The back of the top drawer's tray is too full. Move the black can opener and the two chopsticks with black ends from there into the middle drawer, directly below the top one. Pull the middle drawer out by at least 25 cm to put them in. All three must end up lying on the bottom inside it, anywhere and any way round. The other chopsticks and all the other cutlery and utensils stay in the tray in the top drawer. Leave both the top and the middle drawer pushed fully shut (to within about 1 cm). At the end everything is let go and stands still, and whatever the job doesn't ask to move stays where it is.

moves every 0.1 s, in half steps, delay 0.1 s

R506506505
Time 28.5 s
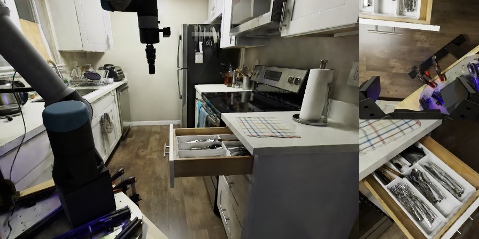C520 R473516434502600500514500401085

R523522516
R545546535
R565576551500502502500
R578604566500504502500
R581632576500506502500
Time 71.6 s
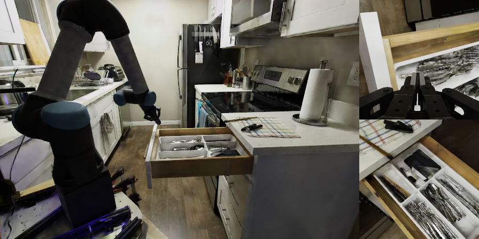C520 R463598505552585503585448494001

R423502468491484489499
R465500485496492496499
R492502495
hold
hold
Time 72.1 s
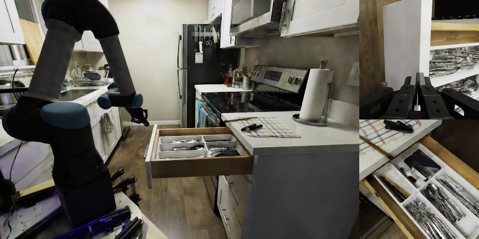C520 R450598500558582505581442506001

R498504498
R498504498
R498502498
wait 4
R500514498
R500526500
R500532500
R502532500
R502532500
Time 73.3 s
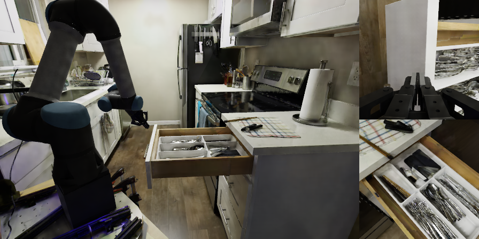C520 R450602499557582505582442506001

R502534500
R502532500
R502534500
R502532502
R504526502
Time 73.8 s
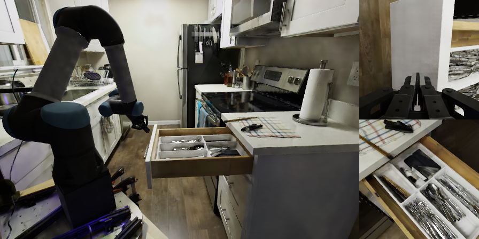C520 R450610499557582505582442506001

R506516503
R508510501
R512508501
R514506501
R516504502
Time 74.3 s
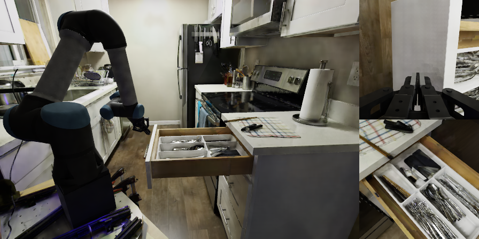C520 R451612499557582505582442506001

R516502502
R516502502
R516502504
R516502504
R520502502
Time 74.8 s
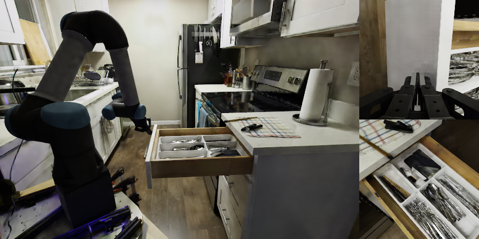C520 R454612500557582505582442506001

R522502502
R530502503
R534502503
R536502504500502498499
R536502504500502496499
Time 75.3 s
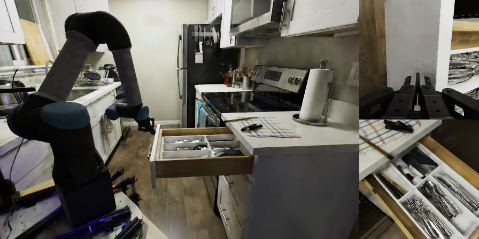C520 R460612500557582505582442506001

R536504504
R538502502498500496499
R536502502
R534502501500500496499
R534502503
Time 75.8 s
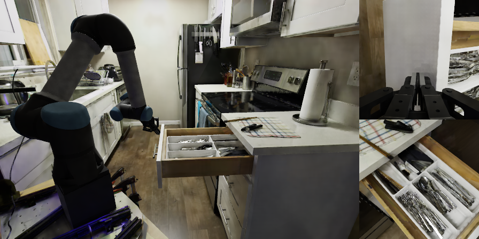C520 R468612501560580504580440506001

R536502504500500496499
R538502504
R538502502500500496499
R536502502
R536502502500500496499
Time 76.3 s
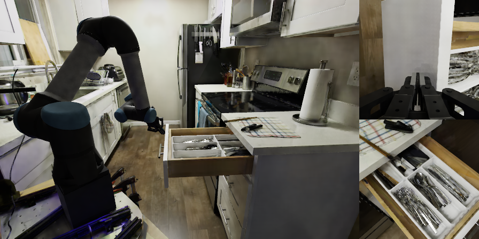C520 R475612501561579505579438506001

R534502503
R536502504498500496499
R536502502
R536502502500500496499
R536502502
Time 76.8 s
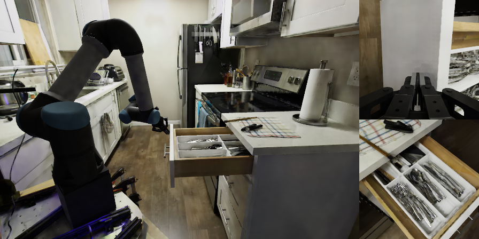C520 R482612502563577505577437506001

R536502504500500496499
R538502502
R536502502498500496499
R536502502
R534504501500502496499
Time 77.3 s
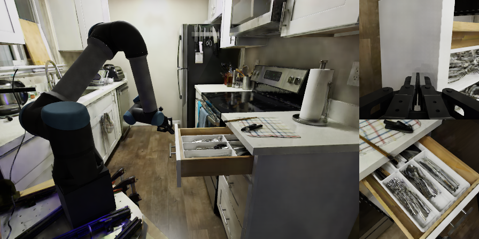C520 R489612502565576505576435506001

R536504502
R536502502500500496499
R536502502
R536502502500500496499
R536504502
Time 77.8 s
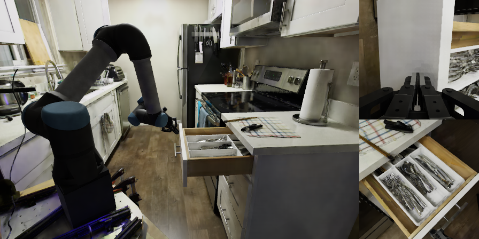C520 R497612503567574505574433506001

R536502502500500496499
R534502501
R534502501498500496499
R536504502
R536504502
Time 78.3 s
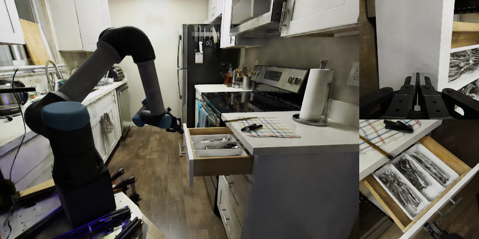C520 R504612503568573505572431506001

R536502502500500498499
R536502502500500496499
R536502502
R534504501
R534502501500502496499
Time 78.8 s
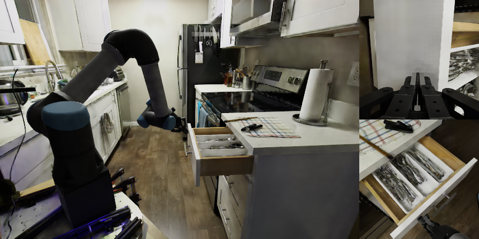C520 R511612504570571506571430506001

R536504502
R536502502
R536504502498500498499
R536504502
R536504500500500496499
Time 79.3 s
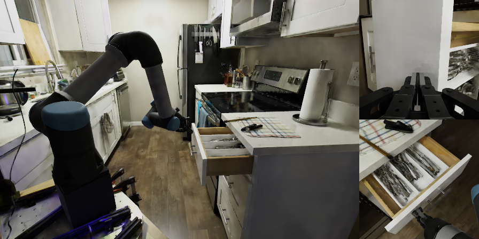C520 R519612505571570505570428505001

R536502500
R532504499500500496499
R534504501
R534504501
R536504502500500498499
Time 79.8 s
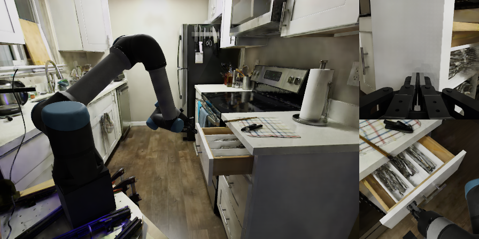C520 R527612505573568506568427505001

R536504502500500496499
R536504502
R536504502498500496499
R534504499
R532504499
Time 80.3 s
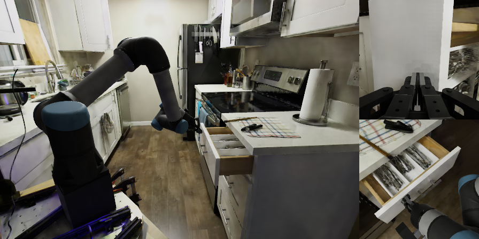C520 R533612506575566506566425505001

R534504499500502498499
R534504501
R536504502500500496499
R534504499
R536506500498500496499
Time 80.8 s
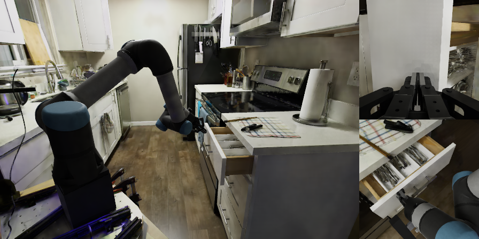C520 R541612506576565506565424504001

R536504500
R536504502
R532504499500500498499
R532506501
R534506499500500496499
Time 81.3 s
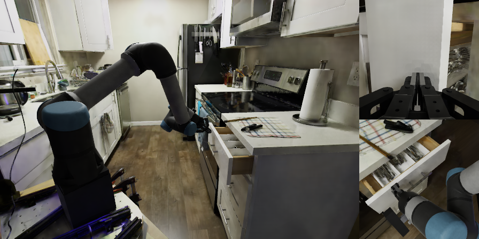C520 R549612507578563506563422504001

R536504502
R534506499
R534504501498500498499
R534506499
R534504499500500496499
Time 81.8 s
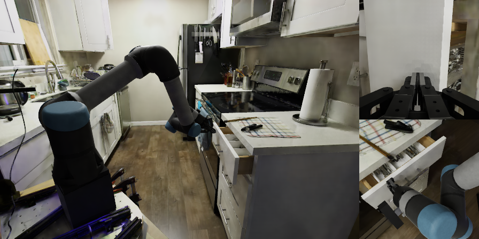C520 R556612507579561506561421505001

R534506499
R534506501500500496499
R534506501
R534506499
R534504499498500498499
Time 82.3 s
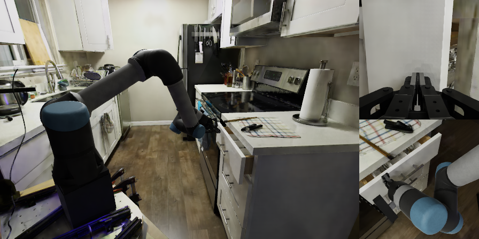C520 R563613508580559506559419504001

R534506499
R534506499498500496499
R534506499
R524506498
R516504498
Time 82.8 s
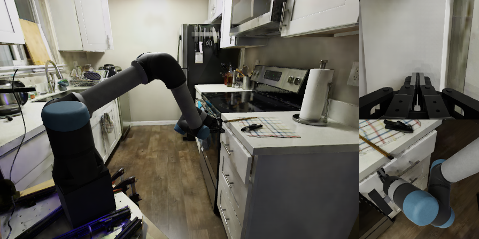C520 R571613508582557506557418505001

R510506497
R510506499
R506506499
R504504498
R496506498
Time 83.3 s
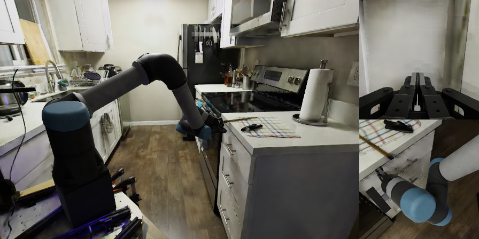C520 R572613508582557506557418505001

R488508497
R482510496
R482508496
R482508498
R480508498
R484506498
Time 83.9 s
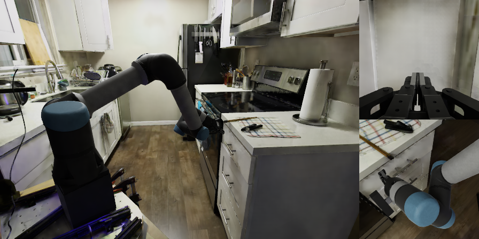C520 R568615508581558506557418505001

R486508497
R488508499
R486510499
R490510499
R490512497
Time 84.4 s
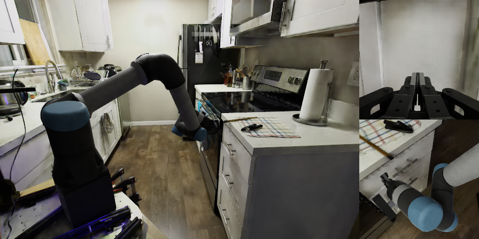C520 R565616508582557506557418505001

R492512497
R490514497
R492512497
R490514497
R492512497
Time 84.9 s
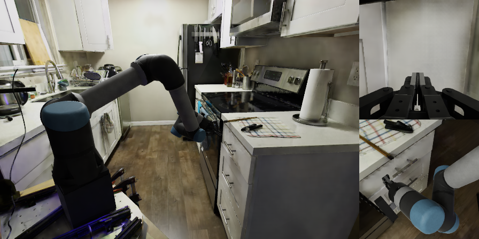C520 R564617508582557506557418505001

R492512497
R494510497
R492510497
R494510497
R494510497
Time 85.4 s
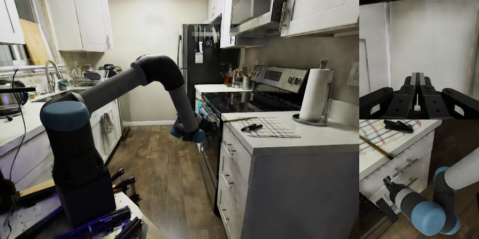C520 R562618508582557506557418505001

R496510498
R494510497
R494510497
R494510497
R494510497
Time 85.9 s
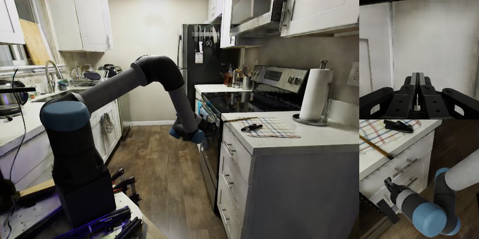C520 R562619508582557506557418505001

R494510497
R494510497
R494510497
R494508497
R496508498
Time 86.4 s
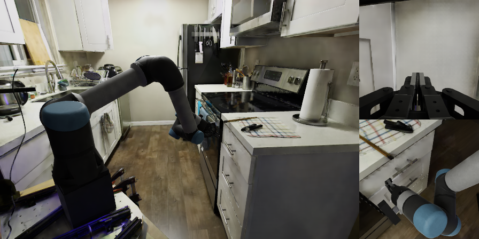C520 R561620508582557506557418505001

R498506498
R498506498
R500504498
hold
hold
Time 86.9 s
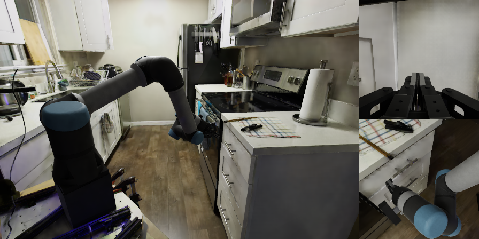C520 R561621507582558506557418505001

hold
R505532486498504502499
R515610451491514507499
R522704404483524514499
R515760369476530518499
R499750363474528518499
R490676397481520512499
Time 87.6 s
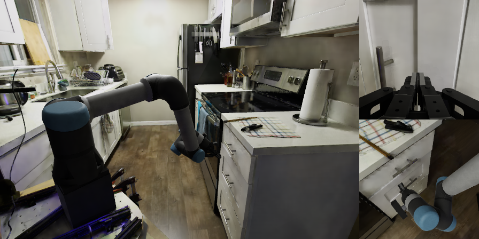C520 R563662487575565485566425505001

R493582447491510507499
R500520484
hold
hold
hold
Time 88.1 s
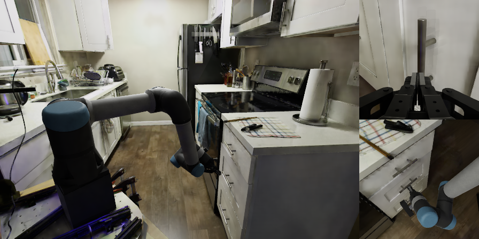C520 R562673480572566479568427505001

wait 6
R508506499500500498531
R516512498500500498531
R523520494500500500530
R521524492500500502518
R517528490500500502506
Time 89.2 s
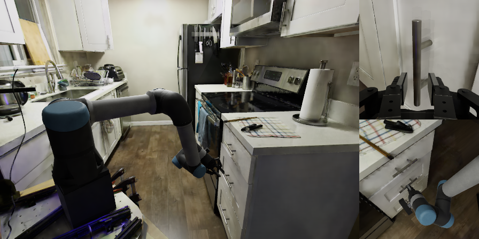C520 R566674480572566479568427504031

R517530490
R517532490
R515530489
R513530489
R515530489
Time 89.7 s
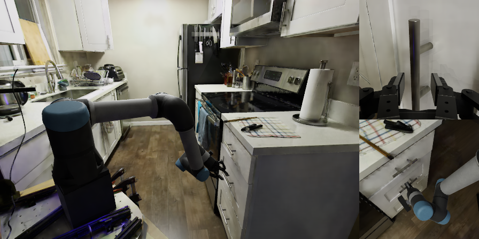C520 R571678479572566480568427504031

R511528491
R507524493
R499518494
R497514494
R492512495
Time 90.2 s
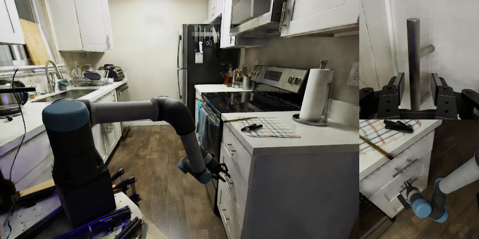C520 R574681478572566480568427504031

R494512495
R494512495
R492510495
R494508497498500500486
R496504498498500500486
R500502500500500500486
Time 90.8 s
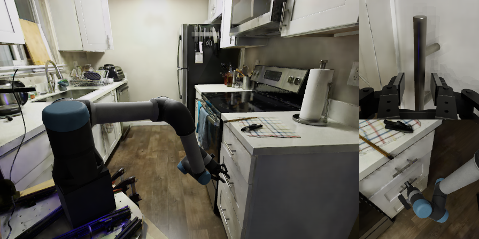C520 R573682477572566479568427505025

hold
hold
hold
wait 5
R486500499
R474500497
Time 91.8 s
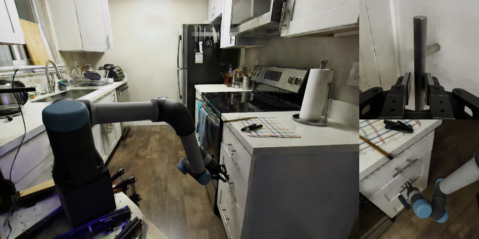C520 R573683477572566479568427505017

R466500499
R468500499
R466500499
R464500498
R466500499
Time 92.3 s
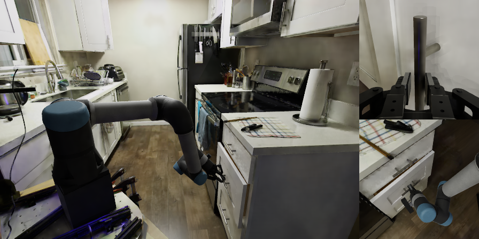C520 R565683477572566479568427504017

R468500499
R466500499
R464500498
R464500498
R466500499
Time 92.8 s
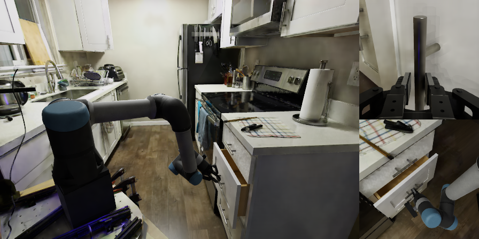C520 R559683476572566479568427504017

R466500499
R466500499
R466500499
R466500499
R466500499
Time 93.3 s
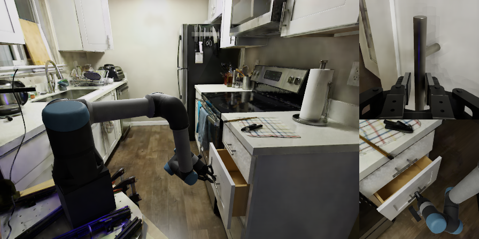C520 R552683476572566479568427504017

R464500498
R464500498
R464500498
R466500499
R466498499
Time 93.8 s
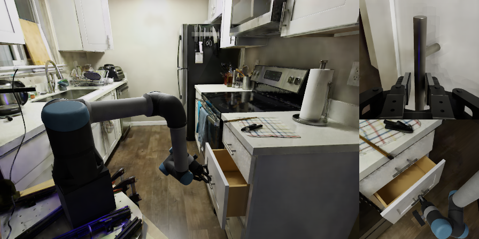C520 R544683475572566479568427504017

R466498499
R466500499
R466498499
R466498499
R464498498
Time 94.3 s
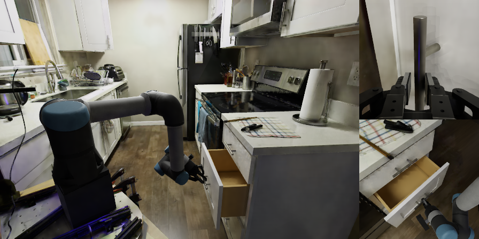C520 R537683475572566479568427504017

R468498499
R468498499
R468498499
R466498499
R466498499
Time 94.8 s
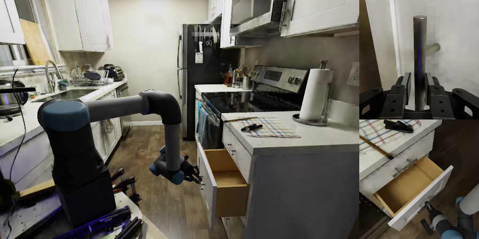C520 R529683474572566479568427504017

R466498499
R466498499
R466498499
R468498499
R468498499
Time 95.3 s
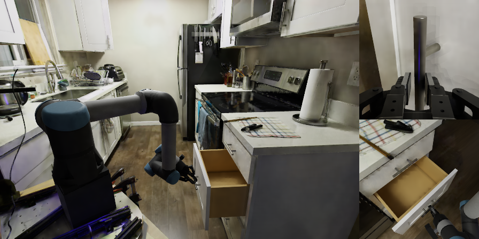C520 R522683474572566479568427504017

R468498499
R466498499
R466498499
R466498499
R466498499
